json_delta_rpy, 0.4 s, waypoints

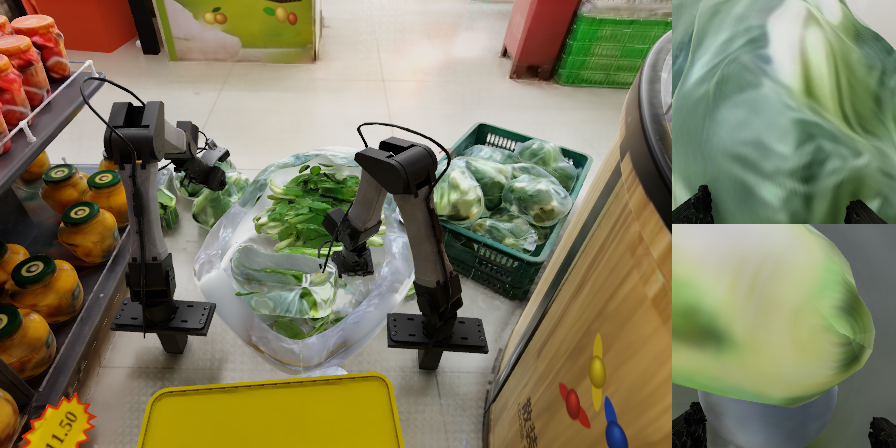R 249 -111 15, 30 2 -95, 17 -98 3, 60. L 479 308 129, 49 -23 -84, -42 -91 0, 46. Camera -532 -103 917, 74 4 -67, 6 -100 1

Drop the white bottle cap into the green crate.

{"right": {"position": {"x": 12.8, "y": 6.6, "z": 5.0}, "rotation": {"roll": 1.6, "pitch": -1.0, "yaw": -0.2}, "grip": 0.63}, "left": {"position": {"x": -0.2, "y": 0.2, "z": -0.2}, "rotation": {"roll": 0.1, "pitch": 0.1, "yaw": 0.0}, "grip": 0.50}}
